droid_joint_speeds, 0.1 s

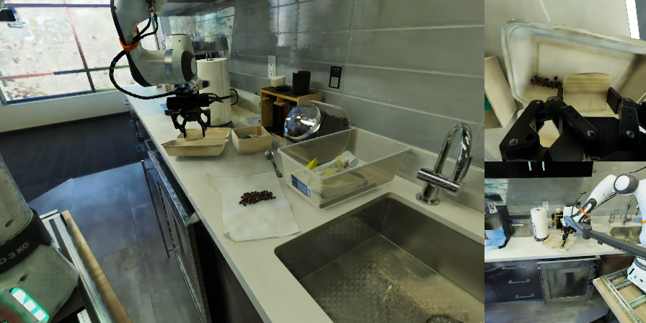R joints 9 37 22 -109 -22 147 -7, 557 333 82, 6 7 -100, -78 63 -1, 67. Camera 82 -434 418, 61 65 -46, 71 -70 -5

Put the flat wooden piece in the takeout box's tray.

[0.11, 0.01, -0.04, -0.01, 0.01, 0.04, 0.16, 0.70]
